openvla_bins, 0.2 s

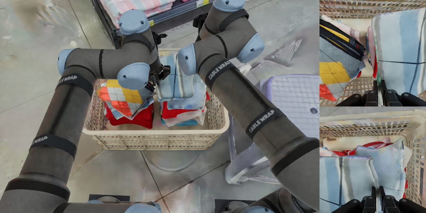R 135 -158 874, -17 40 90, 99 6 16, 10. L -14 -92 847, 17 39 91, 98 -7 -16, 10. Camera 1164, -1 -40 -92

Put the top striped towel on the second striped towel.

137 129 129 126 129 131 0 136 127 129 127 130 130 0
